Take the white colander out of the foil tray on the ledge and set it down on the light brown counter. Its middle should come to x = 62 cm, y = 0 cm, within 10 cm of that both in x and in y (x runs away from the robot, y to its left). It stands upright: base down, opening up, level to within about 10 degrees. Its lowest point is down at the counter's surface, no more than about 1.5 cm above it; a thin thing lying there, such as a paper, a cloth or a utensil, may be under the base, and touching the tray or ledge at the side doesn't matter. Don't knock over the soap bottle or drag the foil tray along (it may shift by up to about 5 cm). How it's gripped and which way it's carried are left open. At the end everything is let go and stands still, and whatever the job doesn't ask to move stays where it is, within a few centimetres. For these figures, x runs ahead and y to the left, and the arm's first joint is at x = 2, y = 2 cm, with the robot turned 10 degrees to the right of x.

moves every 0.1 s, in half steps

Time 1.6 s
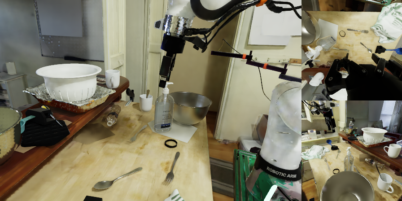C523 R515552406486599503475499403088e637474365

R471494508509490501500
R443490515518480501500
R430488518520476500500
R413486521523470499495
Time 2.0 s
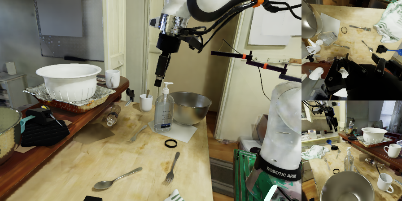C523 R509551407484598508482505402087e633473366

R404484525525468498495
R409486525525470498500
R404486525525468498500
R402484525525466498500
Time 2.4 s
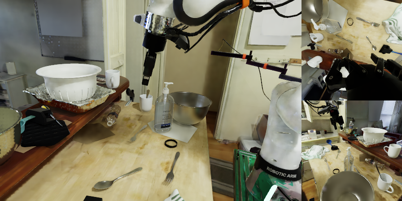C523 R499549410483597517494516401083e625471368

R410484522523470499500
R406484524525470498500
R402484524528468499500
R408486523526470500500
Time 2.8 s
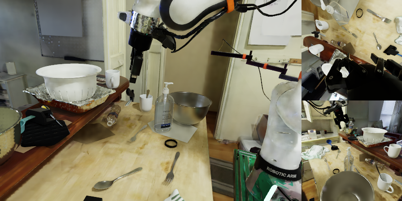C523 R485547414479594527510530405083e615470371

R405486522526468500494
R402486525525466498494
R410486524523470499500
R404486525525468498500
